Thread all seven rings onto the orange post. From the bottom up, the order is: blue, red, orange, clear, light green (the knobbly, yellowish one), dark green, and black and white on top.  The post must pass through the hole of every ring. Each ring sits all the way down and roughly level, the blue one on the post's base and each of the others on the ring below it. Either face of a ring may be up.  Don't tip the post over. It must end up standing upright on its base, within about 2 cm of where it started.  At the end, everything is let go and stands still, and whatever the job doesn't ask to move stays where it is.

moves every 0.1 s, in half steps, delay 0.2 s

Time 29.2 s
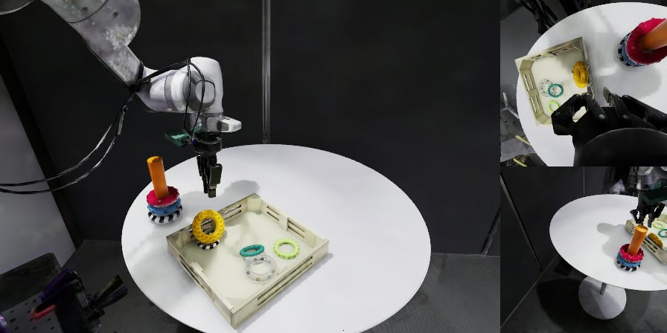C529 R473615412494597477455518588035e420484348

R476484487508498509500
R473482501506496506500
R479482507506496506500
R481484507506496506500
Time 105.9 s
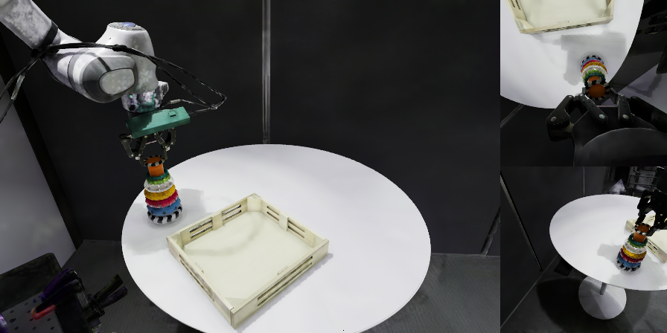C529 R433596428492598518417504444059e396465328

R500524508
R500514508
R500510508
R500508508
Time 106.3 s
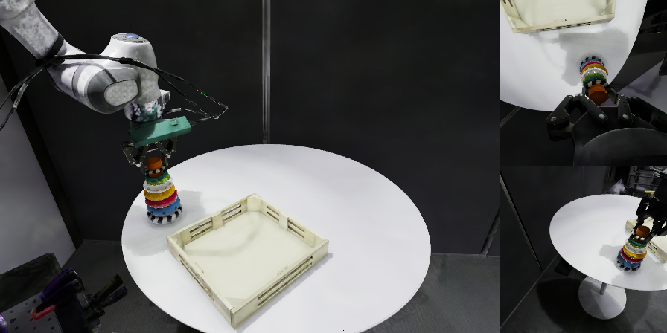C529 R433599427491598518417503444059e399466329

R500510508
R500508508
R501506507
R501504507
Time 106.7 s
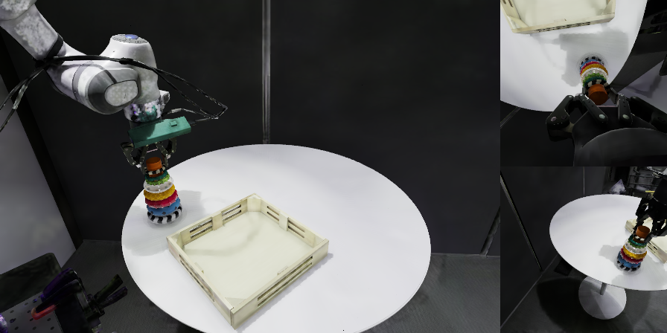C529 R433600427492598518417503444059e400467330

R503500506
R503498506
R501498504
R500498500
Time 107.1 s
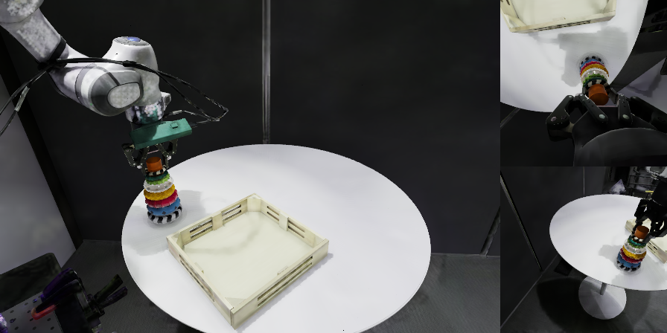C529 R433601428491598518417503445059e401467330

hold
hold
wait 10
R500498497499500501519
R500498497499500501519
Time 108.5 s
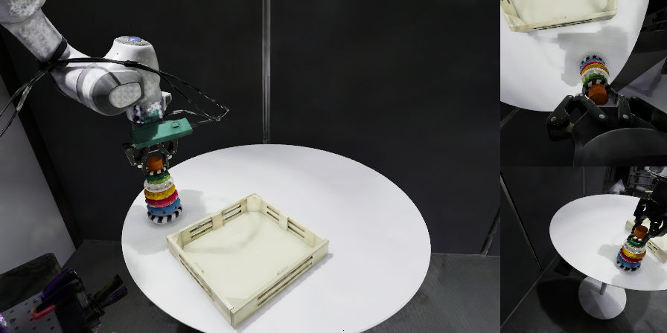C529 R433601429491598518417503445059e401467330

R499498499500500500519
R500498500500500500511
R501486499
R501476499
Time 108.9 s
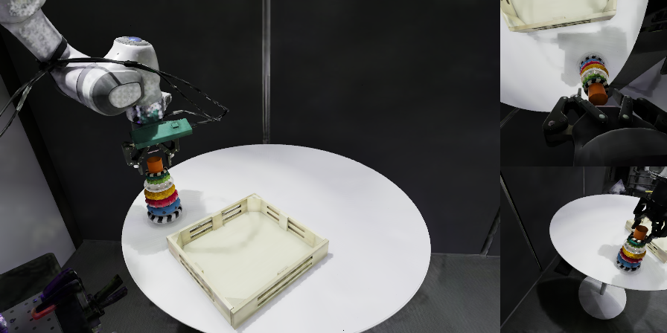C529 R433601428491598518417502445077e401467330

R501450496
R502428493
R496410482
R491400470
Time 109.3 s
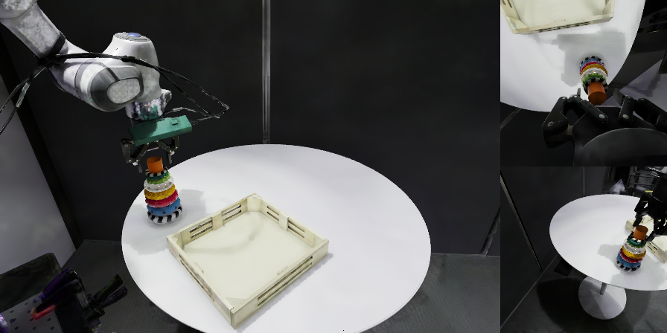C529 R433598428491598517416502446079e398466329

R485406462
R484416457
R488442462500496497509
R494464465500498497509
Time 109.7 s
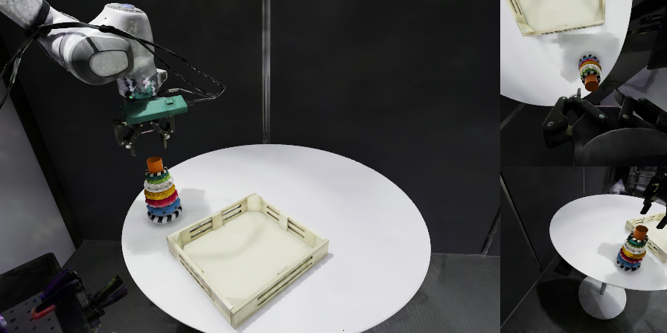C529 R431582425490598518416501446079e383463324

R499486473501498499507
R500500483
R500506489
R500508494
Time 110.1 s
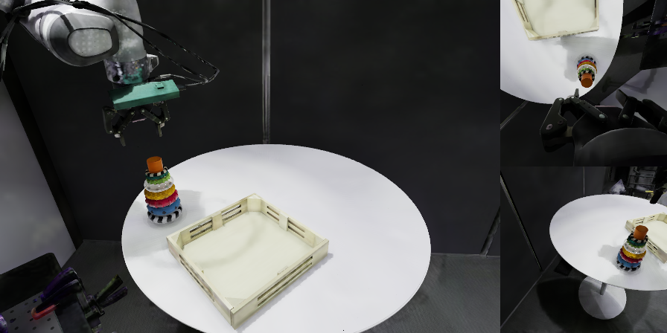C529 R431577421492598517416502446087e374463321

R499508496
R500506497
R500506497
R501504499
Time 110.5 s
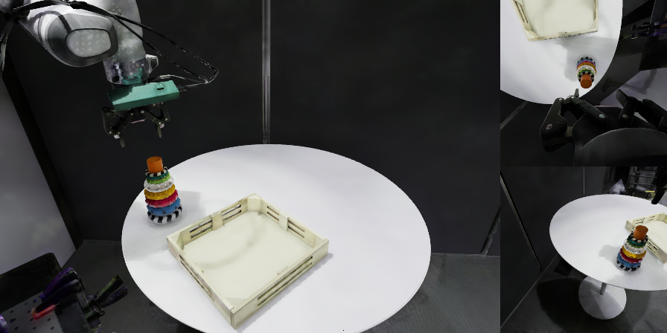C529 R430577421491598517416502445087e373463321

hold
hold
hold
hold
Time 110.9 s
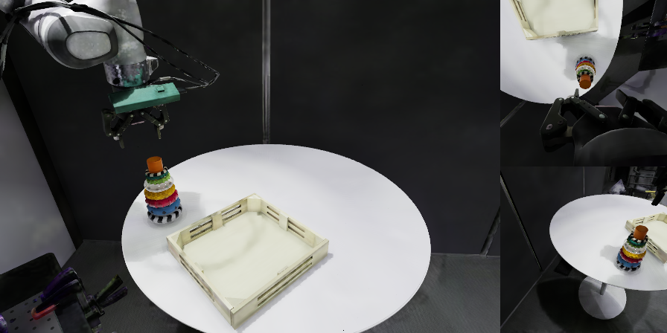C529 R430578420490598518417502445087e374462321

hold
hold
hold
hold
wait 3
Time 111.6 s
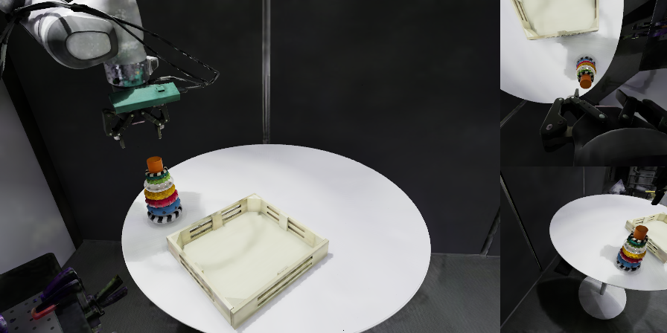C529 R430578421491598518417502445087e374462321

hold
hold
hold
hold
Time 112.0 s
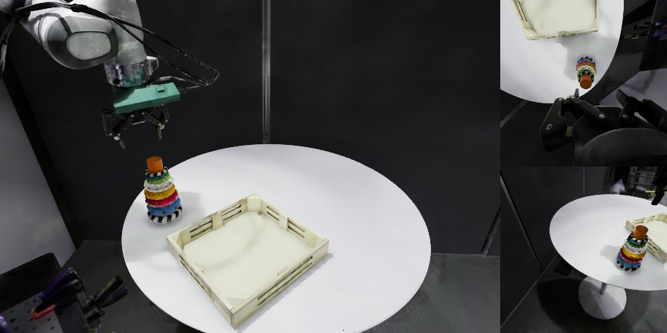C529 R431578420491598518417502445087e374462321

hold
hold
hold
hold
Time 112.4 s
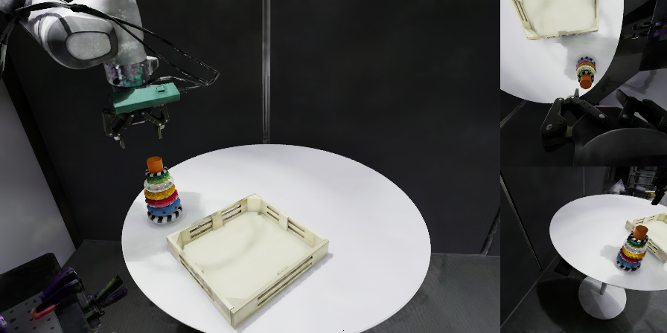C529 R431578420491598518417502445087e374462321

hold
hold
hold
hold
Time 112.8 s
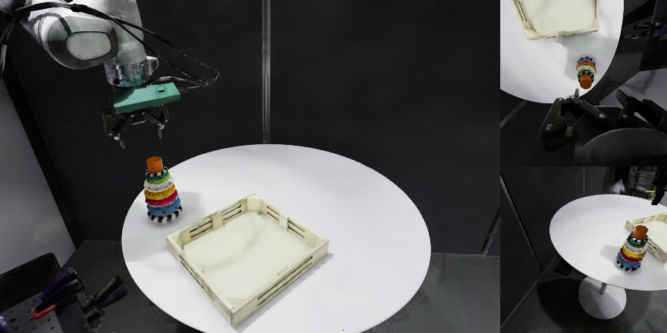C529 R431578420491598518417502445087e374462321

done
